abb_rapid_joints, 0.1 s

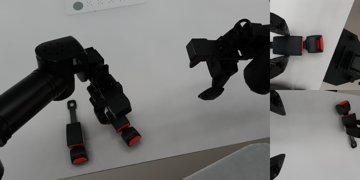R joints -31 -42 41 -103 19 37 80, 435 -185 97, 0 34 -94, 100 0 0, 92. L joints -66 24 -94 -62 -8 -27 -73, 389 65 35, -32 -12 -94, -38 92 1, 49. Camera 157 50 895, 34 -6 -94, -19 -98 0
T_ROB_R: MoveAbsJ [-30.7,-42.3,40.5,-102.6,19.2,37.3,80.4], vmax, fine, tool0;
T_ROB_R: g_MoveTo 92.4;
T_ROB_L: MoveAbsJ [-66.1,23.7,-93.5,-62.1,-8.0,-27.4,-72.6], vmax, fine, tool0;
T_ROB_L: g_MoveTo 48.8;

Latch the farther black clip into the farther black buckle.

T_ROB_L: MoveAbsJ [-67.7,21.3,-95.0,-56.5,-10.1,-39.3,-72.8], vmax, fine, tool0;
T_ROB_L: g_MoveTo 6.1;
